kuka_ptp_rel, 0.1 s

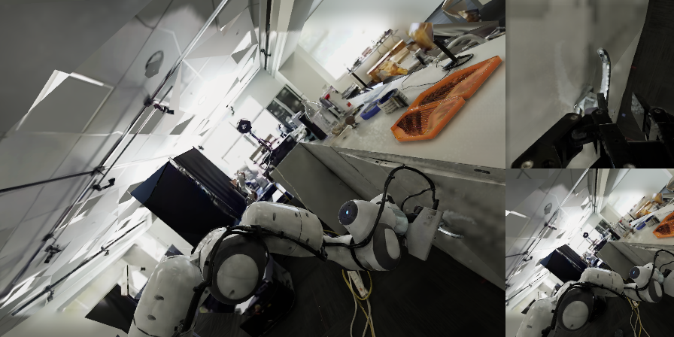R joints -18 65 5 -90 -18 184 -57, 748 -146 -273, 48 -5 -88, -73 54 -43, 31. Camera 230 -533 344, 54 84 -8, 52 -40 -76

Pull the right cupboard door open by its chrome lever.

PTP_REL {A1 -0.10, A2 2.07, A3 0.36, A4 2.75, A5 -0.01, A6 -0.76, A7 -0.37}
GRIP(32.0)
